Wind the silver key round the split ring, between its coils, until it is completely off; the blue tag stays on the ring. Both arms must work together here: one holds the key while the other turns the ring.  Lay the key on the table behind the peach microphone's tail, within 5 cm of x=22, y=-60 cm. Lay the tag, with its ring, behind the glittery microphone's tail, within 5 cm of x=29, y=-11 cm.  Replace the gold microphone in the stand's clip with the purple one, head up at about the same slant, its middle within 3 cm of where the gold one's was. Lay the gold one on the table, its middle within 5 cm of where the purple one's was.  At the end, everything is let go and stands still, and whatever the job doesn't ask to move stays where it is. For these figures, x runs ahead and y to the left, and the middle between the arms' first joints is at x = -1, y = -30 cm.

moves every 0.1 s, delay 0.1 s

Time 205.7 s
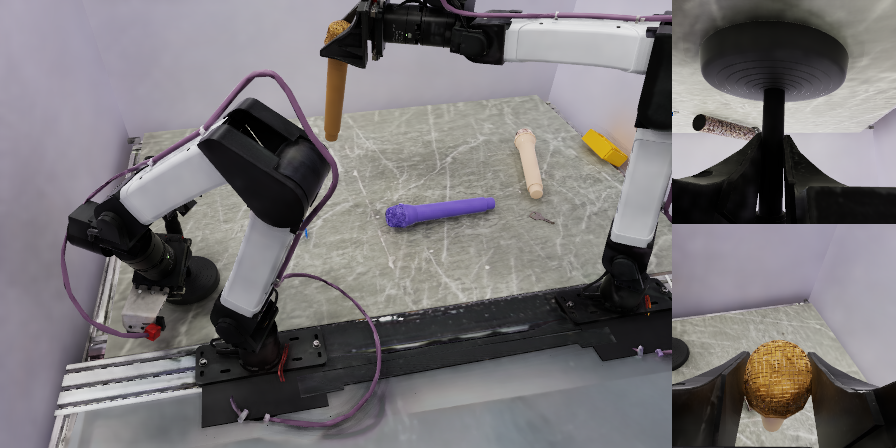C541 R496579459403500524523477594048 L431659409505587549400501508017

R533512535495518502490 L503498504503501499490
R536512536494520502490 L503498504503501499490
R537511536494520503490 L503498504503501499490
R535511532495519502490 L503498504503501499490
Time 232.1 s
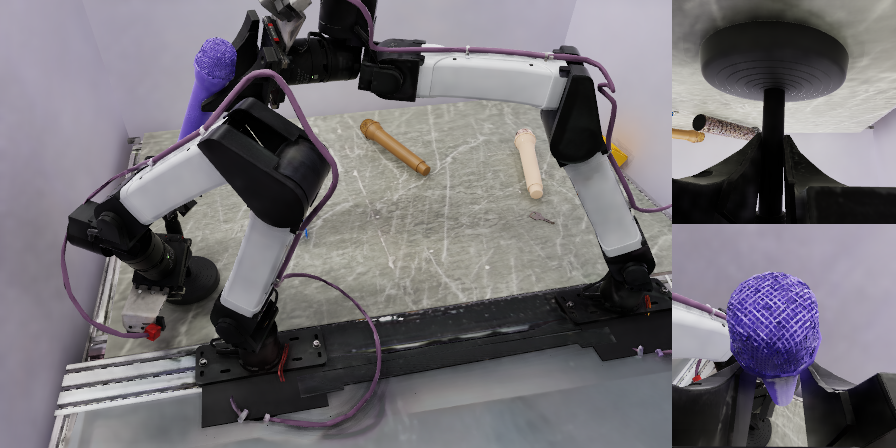C541 R456573400409490459466460585034 L431659409505587549400501508017

R494474489502502508490 L503498504503501499490
R494476490502502508490 L503498504503501499490
R496477491502502508490 L503498504503501499490
R497478491502503508490 L503498504503501499490
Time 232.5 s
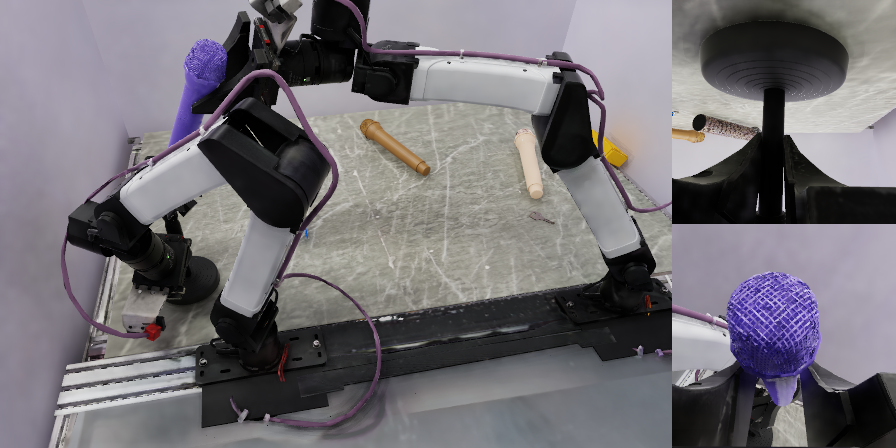C541 R454573398409490459466460585034 L431659409505587549400501508017

R496477490502502508490 L503498504503501499490
R498474491502502509490 L503498504503501499490
R499473492502502509490 L503498504503501499490
R501474495502502509490 L503498504503501499490
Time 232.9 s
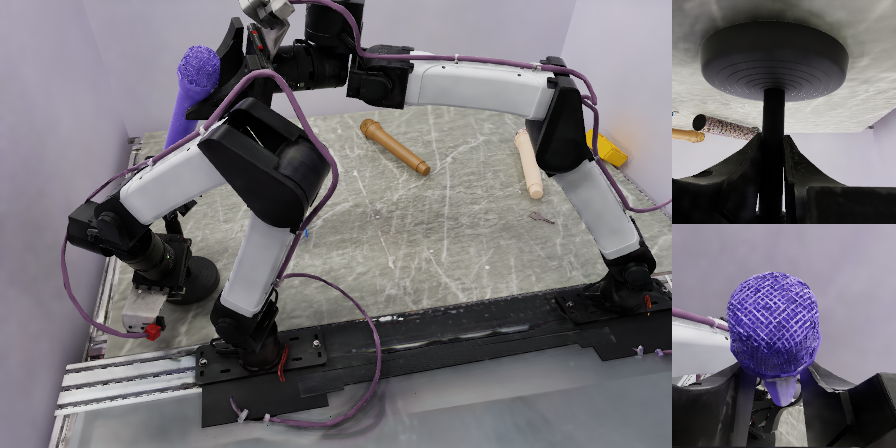C541 R452574396409490459466461585034 L431659409505587549400501508017

R502473495502502509490 L503498504503501499490
R502473495502502509490 L503498504503501499490
R502473495502502509490 L503498504503501499490
R502475496502502508490 L503498504503501499490
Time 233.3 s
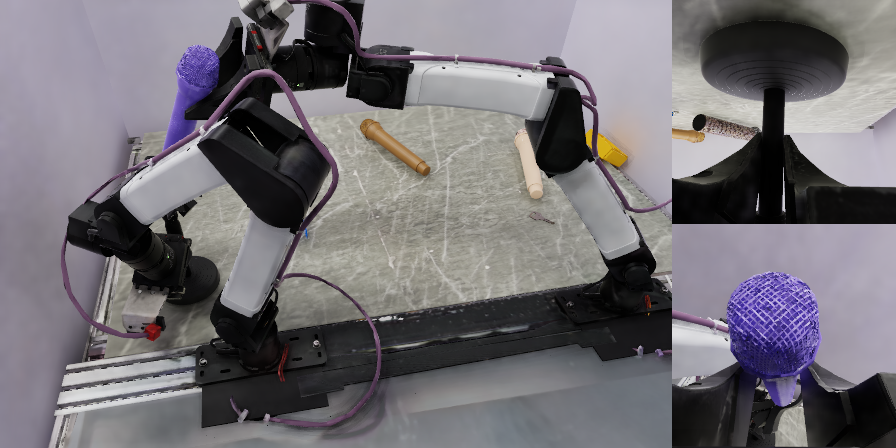C541 R452573396409490460467460586034 L431659409505587549400501508017

R502480497502501507490 L503498504503501499490
R501488500501501505490 L503498504503501499490
R500495502 L503498504503501499490
R500499502 L503498504503501499490
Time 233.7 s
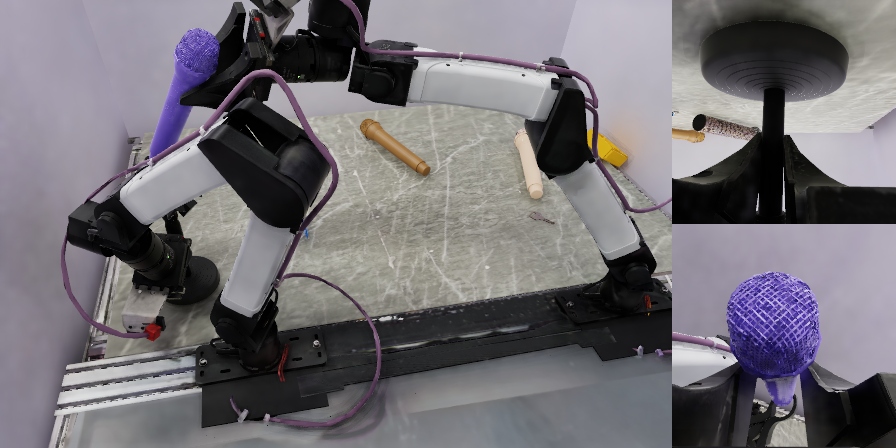C541 R452567394409484460470457585034 L431659409505587549400501508017

L503498504503501499490
R500503501 L503498504503501499490
R500503501 L503498504503501499490
R500504501 L503498504503501499490
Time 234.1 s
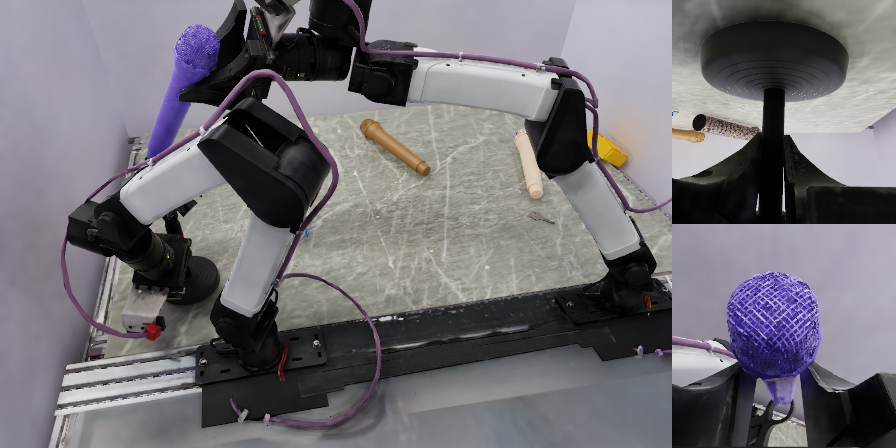C541 R452566395410483461471456585034 L431659409505587549400501508017

R500504501 L503498504503501499490
R500504501 L503498504503501499490
R500504501 L503498504503501499490
R500503501 L503498504503501499490
R500502500 L503498504503501499490
L503498504503501499490
L503498504503501499490
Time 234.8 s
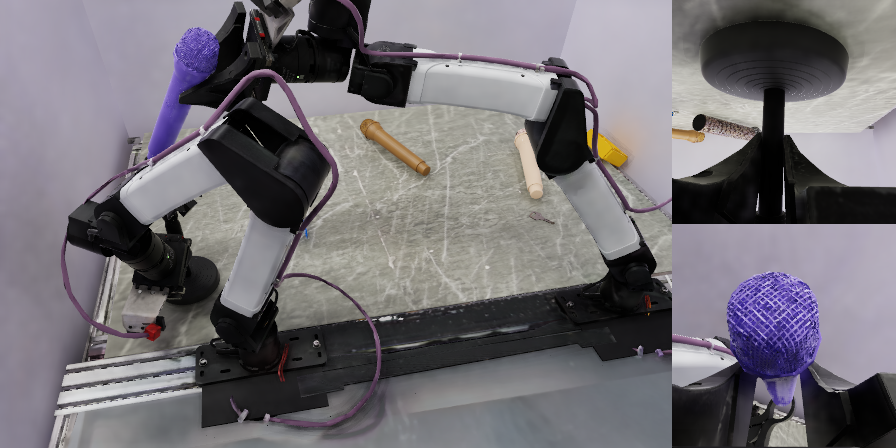C541 R452567395409484461471457585034 L431659409505587549400501508017

R498503500501502498490 L503498504503501499490
R495506499502503498490 L503498504503501499490
R492510499503505497490 L503498504503501499490
R490512497503506496490 L503498504503501499490
R490512495503505496490 L503498504503501499490
R491511495502504497490 L503498504503501499490
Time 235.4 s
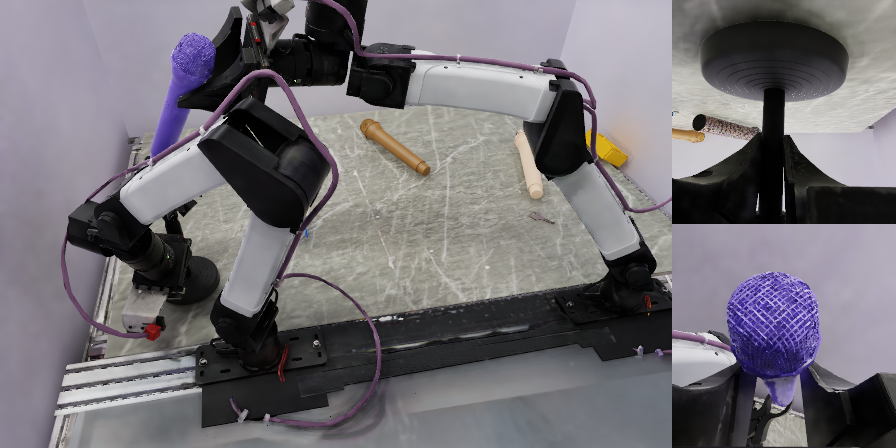C541 R451570395408487464473456586034 L431659409505587549400501508017

R493509497502502498490 L503498504503501499490
R494507499 L503498504503501499490
R495505498 L503498504503501499490
R495505498502501500490 L503498504503501499490
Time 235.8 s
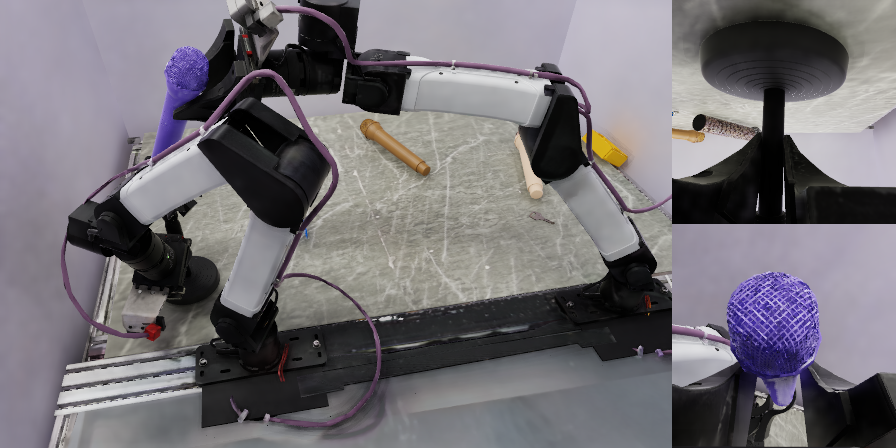C541 R449573395407489466474455586034 L431659409505587549400501508017

R494505498 L503498504503501499490
R495505498 L503498504503501499490
R495504498 L503498504503501499490
R496502497 L503498504503501499490
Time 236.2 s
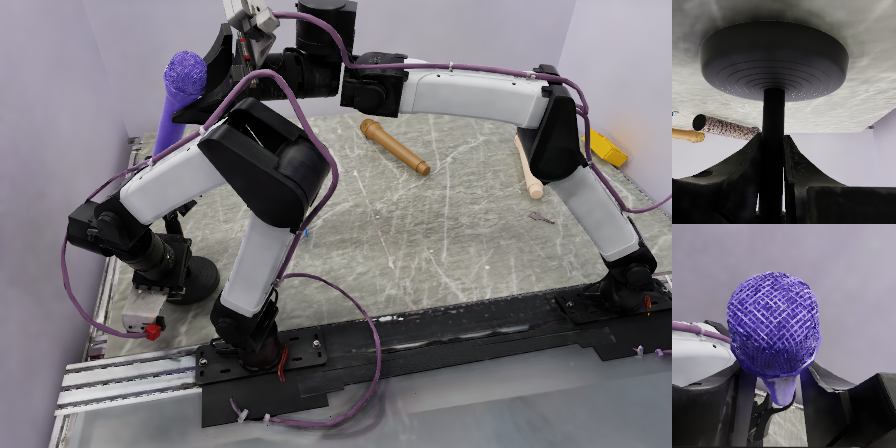C541 R449574395406490467474455586034 L431659409505587549400501508017

R497500497 L503498504503501499490
R497500497 L503498504503501499490
R497499497 L503498504503501499490
R498499497 L503498504503501499490
R499497497 L503498504503501499490
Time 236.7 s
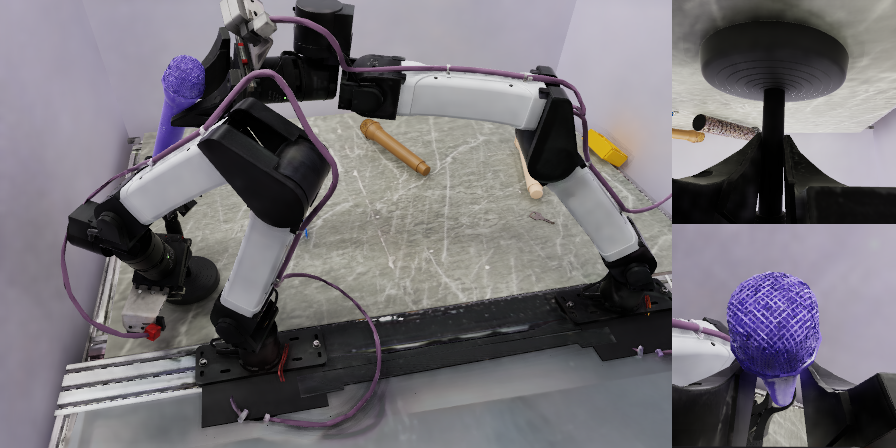C541 R448576396406491467475455585034 L431659409505587549400501508017

R501495497 L503498504503501499490
R501495498 L503498504503501499490
R501497499 L503498504503501499490
L503498504503501499490
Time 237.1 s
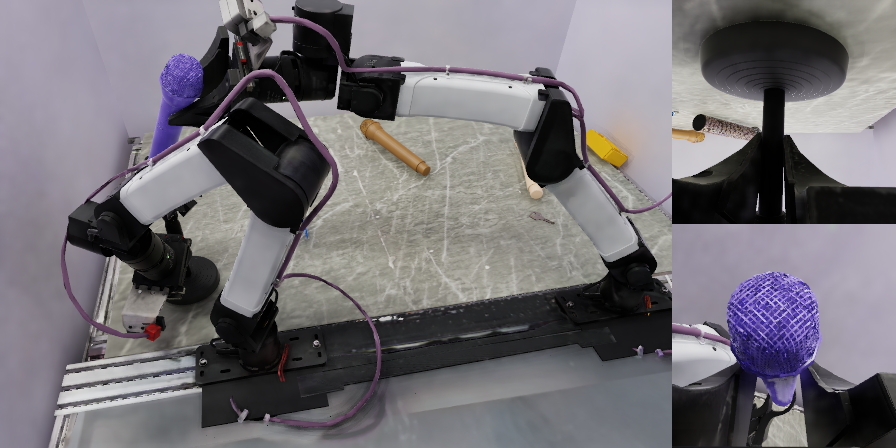C541 R448574395406490467475454585034 L431659409505587549400501508017

L503498504503501499490
L503498504503501499490
R496503499499500498490 L503498504503501499490
R492506499498500496490 L503498504503501499490
R491510501498499497490 L503498504503501499490
R492515503497499497490 L503498504503501499490
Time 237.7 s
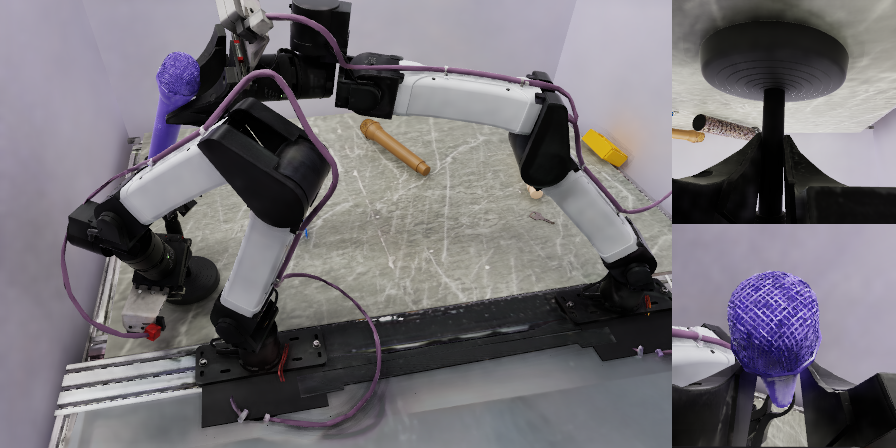C541 R446574395406490467475454585034 L431659409505587549400501508017

R500517510493493500490 L503498504503501499490
R506514517489486503490 L503498504503501499490
R511512523483486506490 L503498504503501499490
R516509528478487506490 L504498504503501499490
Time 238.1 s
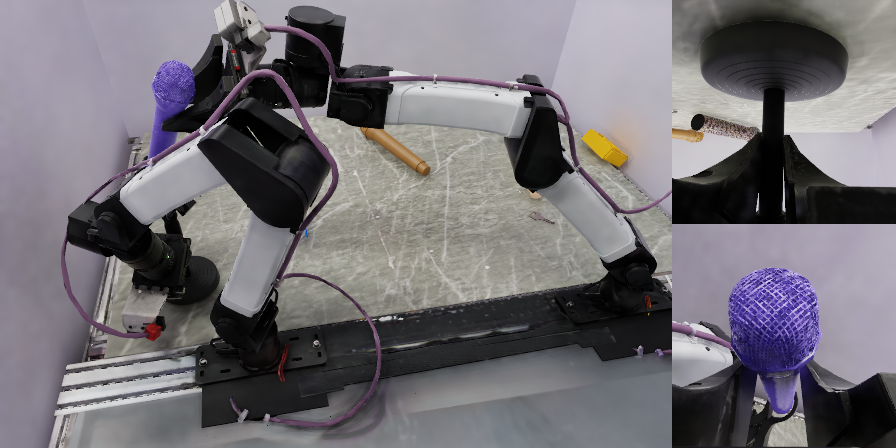C541 R445577396408485463472456585034 L431659409504587549400501508017

R515512528479486505490 L504498504503502499490
R512514529481483504490 L504498503503502499490
R506513517489489500490 L504498503503502499490
R500513505496496497490 L504498503503502499490
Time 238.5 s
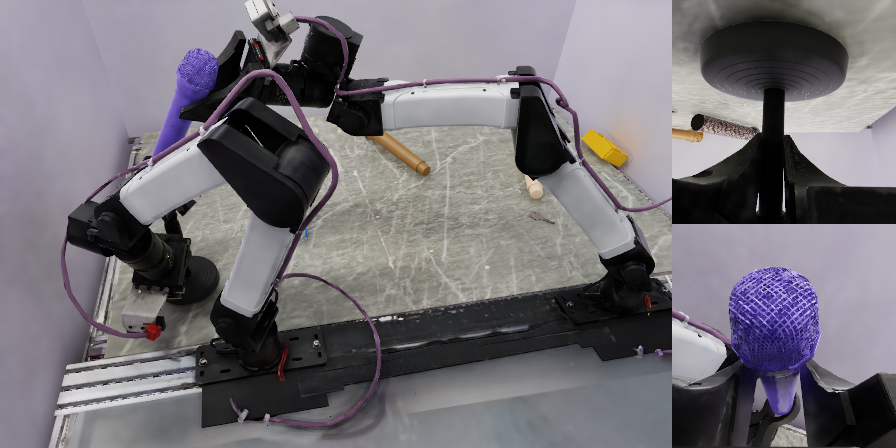C541 R449577404415471455465467588034 L431659409504587549400501508017

R494513497500504493490 L504498503503502499490
R491513497503508491490 L504498503503502499490
R488514495505510490490 L504498503503502499490
R488516495505510489490 L504498503503502499490
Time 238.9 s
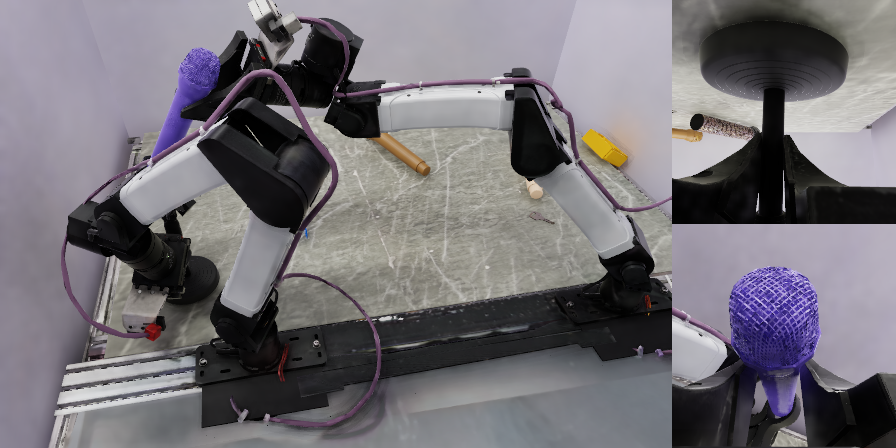C541 R448577403416471455465466587034 L431659409504587549400501507017

R489517497506509490490 L504498503503502499490
R491517498506508491490 L504498503503502499490
R491518499506508491490 L504498504503501499490
R490519499506508492490 L504498504503501499490
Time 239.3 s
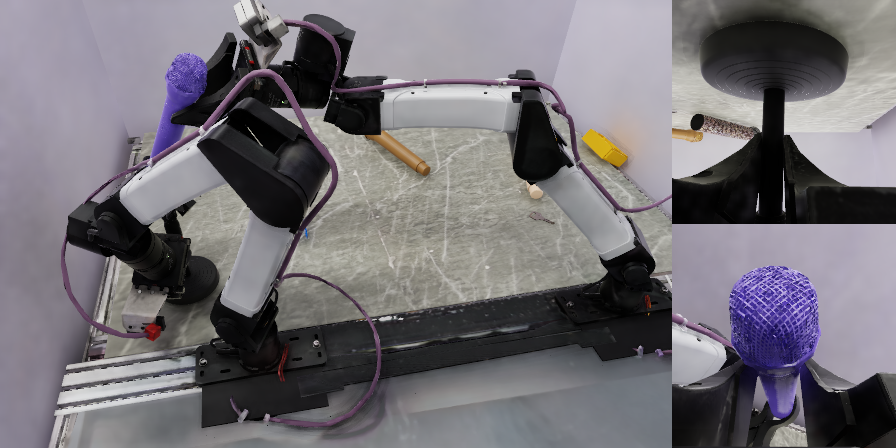C541 R446578401412477459469462587034 L431659409504587549400501508017

R491519501505507492490 L504498503503501499490
R492519503503505493490 L504498503503502499490
R494519505502504494490 L504498503503502499490
R495518507501503495490 L504498503503502499490
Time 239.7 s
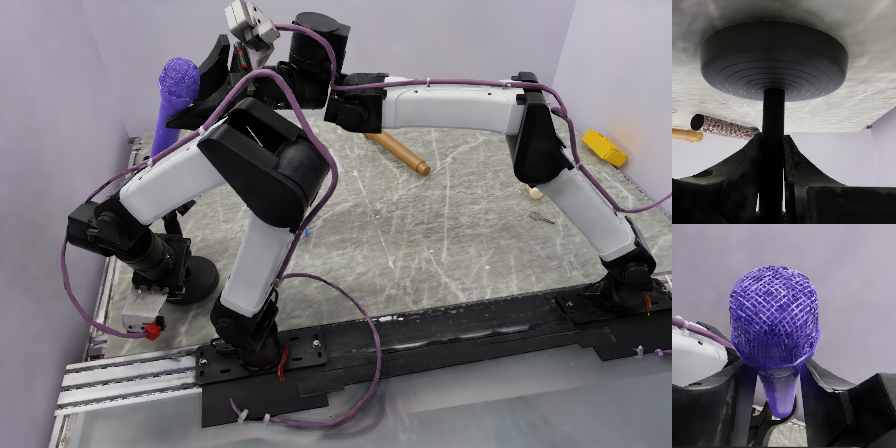C541 R445578398410481461471459587034 L431659409504587549400501508017

R495518507500503495490 L504498503503501499490
R495518507500503495490 L504498503503501499490
R495517507500503495490 L504498503503501499490
R495517507500503495490 L504498503503502499490
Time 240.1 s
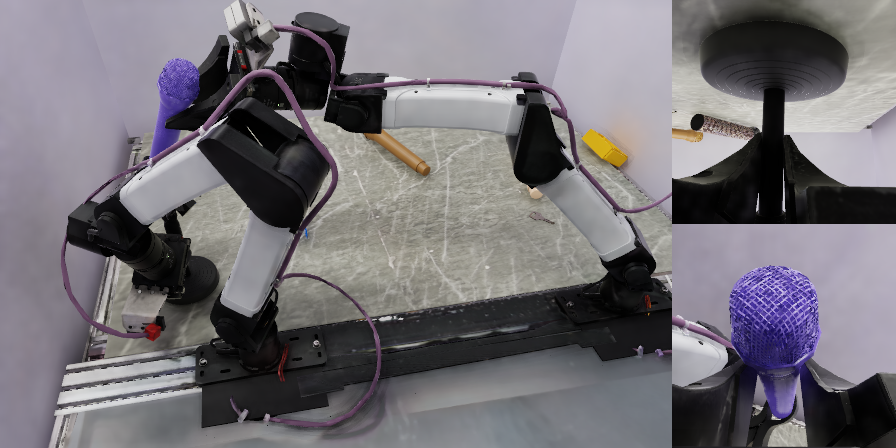C541 R445578398410481461472458586034 L431659409504587549400501508017

R495517507500502495490 L504498503503502499490
R496516507499502495490 L504498503503502499490
R496516505499502495490 L504498503503501499490
R496516505499501495490 L504498503503501499490
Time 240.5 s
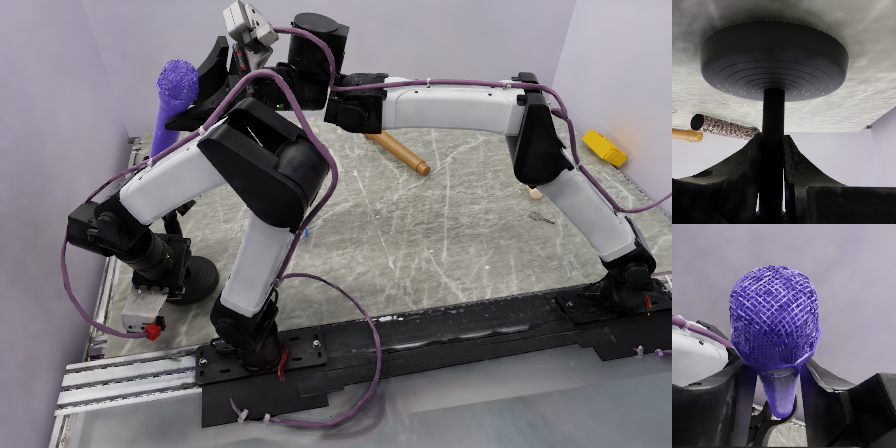C541 R445578398410482462472457586034 L431659409504587549400501508017

R496516505499501495490 L504498503503501499490
R496515504499501495490 L504498503503502499490
R497514504499501496490 L505498503503502499490
R497513504499501497490 L504498503503502499490
R497513504499501497490 L504498503503501499490
R497512504499501497490 L504498503503501499490
R497512504499501497490 L504498503503501499490
R497512504499501497490 L504498503503502499490
R497512503499501497490 L504498503503502499490
R497512503499501497490 L504498503503502499490
R497511503499501497490 L504498503503501499490
R497512503499501497490 L504498503503501499490
R497511504499501497490 L504498503503501499490
R497511503499501497490 L504498503503502499490
R497511503499501497490 L505498503503502499490
R497511503499501497490 L505498503503502499490
R500506498499500501490 L504498503503501499490
R502500492500498505490 L504498503503501499490
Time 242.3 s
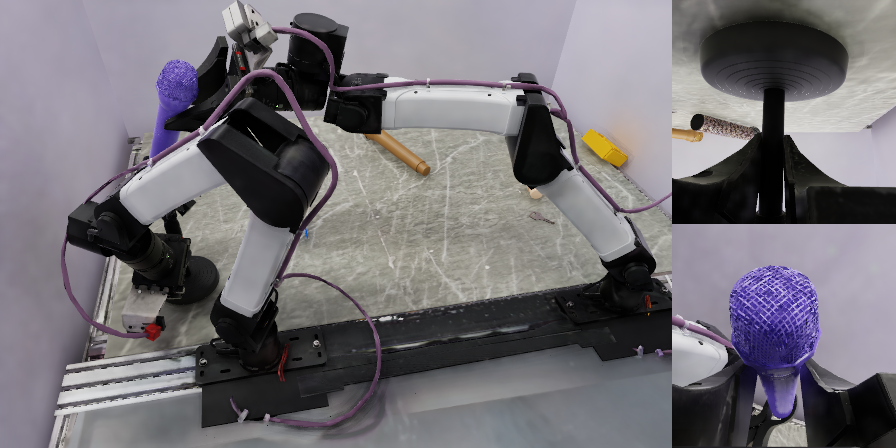C541 R445578398409482462472457586034 L431659409504587549400501508017

R503498488502500505490 L504498503503502499490
R505490483503500504490 L505498503503502499490
R507486481504500502490 L505498503503502499490
R507485482504500501490 L505498503503502499490
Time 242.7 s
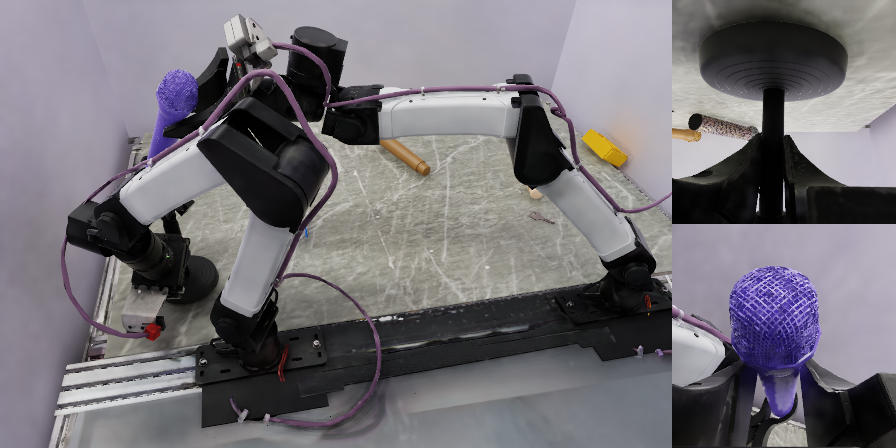C541 R444581398409479464475456586034 L430659410504587549400500507017

R508485484503499501490 L505498503503502499490
R508484484502498501490 L505498503503502499490
R508485487501497501490 L505498503502502499490
R507487489500496502490 L505498503502502499490
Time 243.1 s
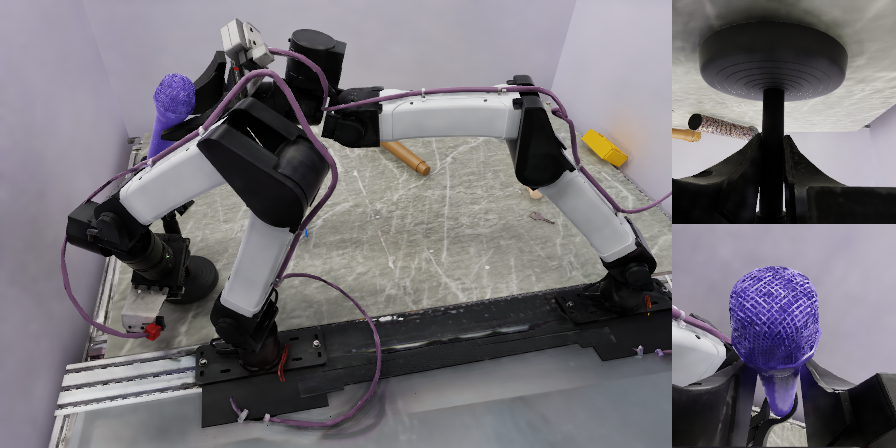C541 R443581397408480465477454586034 L430659410504587549400500507017

R507488491499495502490 L505498503502502499490
R507490490498494503490 L505498503503502499490
R507489489498494503490 L504498502502502499490
R507490489498494502490 L504498502502502499490
R507489489499494502490 L505498503502502499490
